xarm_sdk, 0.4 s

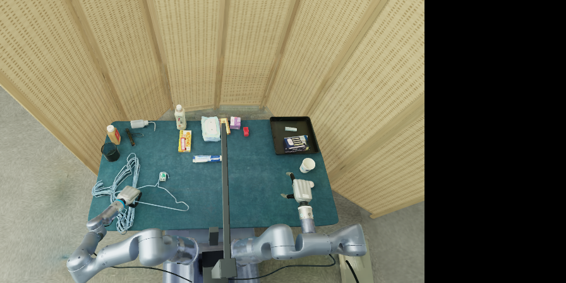R 314 -368 218, 47 60 -65, 88 -27 39, 94, tips -15 71 149, -13 156 149, -25 78 87, -35 84 69, -49 88 54. L 263 411 68, -9 -22 -97, 97 -23 -4, 4, tips -13 89 119, 0 100 153, 12 71 98, 28 78 86, 43 81 74. Camera -102 38 1413, 49 -2 -87, 0 -100 2
right.set_servo_cartesian([313.7, -367.7, 217.5, 148.9, -40.8, 94.5])
right.set_gripper_position(850)
right.move_thumb(-14.9, 71.4, 149.1)
right.move_index(-13.3, 156.1, 149.2)
right.move_middle(-25.2, 78.4, 86.6)
right.move_ring(-35.3, 83.7, 68.7)
right.move_little(-48.7, 87.9, 54.3)
left.set_servo_cartesian([263.1, 410.6, 67.7, -177.6, 13.5, 77.4])
left.set_gripper_position(35)
left.move_thumb(-12.9, 89.0, 119.4)
left.move_index(0.4, 99.6, 153.5)
left.move_middle(12.4, 70.6, 98.4)
left.move_ring(28.3, 77.9, 85.8)
left.move_little(42.7, 81.3, 74.0)

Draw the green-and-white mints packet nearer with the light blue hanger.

left.set_servo_cartesian([229.7, 415.9, 66.9, -178.4, 13.5, 73.5])
left.set_gripper_position(0)
left.move_thumb(-12.9, 88.9, 119.8)
left.move_index(0.3, 99.7, 153.5)
